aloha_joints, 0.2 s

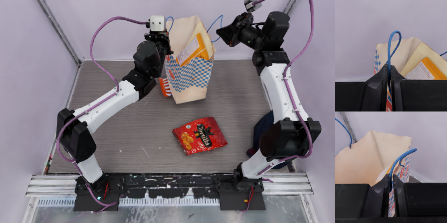R joints -2 95 97 -3 -43 2, 488 -203 414, 75 66 -1, 66 -75 -6, 6. L joints -41 103 94 22 -29 1, 474 3 414, 96 -20 19, -22 -97 10, 4. Camera -115 -6 855, 50 1 -87, -1 -100 -1
[-0.719, 1.796, 1.636, 0.387, -0.499, 0.018, 0.04, -0.038, 1.665, 1.699, -0.056, -0.750, 0.043, 0.07]

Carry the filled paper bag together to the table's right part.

[-0.788, 1.940, 1.800, 0.324, -0.596, 0.021, 0.00, -0.154, 1.688, 1.700, -0.078, -0.875, 0.032, 0.01]
